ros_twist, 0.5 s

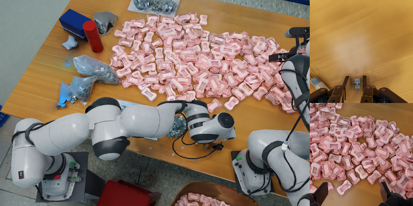R 348 -530 407, 47 1 -88, 1 -100 0, 90. L 99 -271 13, 0 0 -100, -64 -77 0, 26. Camera -227 12 1225, 43 -1 -90, -3 -100 0

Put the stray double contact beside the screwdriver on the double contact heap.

right_twist: {linear: {x: 0.000, y: 0.000, z: 0.000}, angular: {x: 0.00, y: 0.00, z: 0.00}}
right_gripper: {position: 0.090}
left_twist: {linear: {x: 0.009, y: 0.013, z: 0.042}, angular: {x: -0.01, y: 0.00, z: -0.10}}
left_gripper: {position: 0.000}
